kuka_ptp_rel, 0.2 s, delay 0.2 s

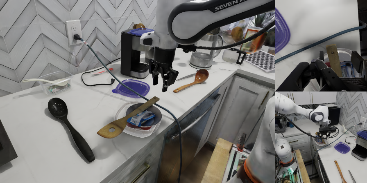R joints 12 -27 -13 -142 -10 118 -68, 412 -32 138, 0 -6 -100, -95 32 -2, 52. Camera 152 509 476, 47 -70 -53, -80 -59 6

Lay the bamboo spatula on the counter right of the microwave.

PTP_REL {A1 0.74, A2 0.45, A3 -0.25, A4 0.18, A5 0.52, A6 0.14, A7 -1.92}
GRIP(52.0)
